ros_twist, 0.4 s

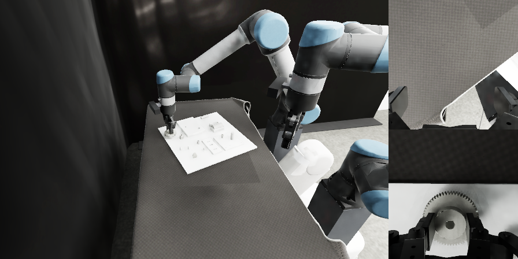R 662 -221 53, -1 0 -100, 31 -95 -1, 31. L 325 253 311, 0 0 -100, -66 -75 0, 85. Camera 672 709 696, -12 -81 -57, -99 15 -1

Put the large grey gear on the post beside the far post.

right_twist: {linear: {x: 0.000, y: 0.000, z: 0.000}, angular: {x: 0.00, y: 0.00, z: 0.00}}
right_gripper: {position: 0.000}
left_twist: {linear: {x: 0.000, y: 0.000, z: 0.000}, angular: {x: 0.00, y: 0.00, z: 0.00}}
left_gripper: {position: 0.085}
